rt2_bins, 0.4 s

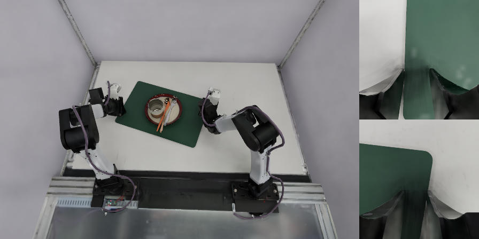R 422 -105 21, 87 -5 -48, -13 -98 -14, 30. L 401 347 23, 67 -28 -69, -25 -96 16, 31. Camera -166 15 950, 49 2 -87, 3 -100 -1

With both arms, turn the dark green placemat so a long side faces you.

0 147 128 127 128 128 144 166 114 123 128 129 129 140 165
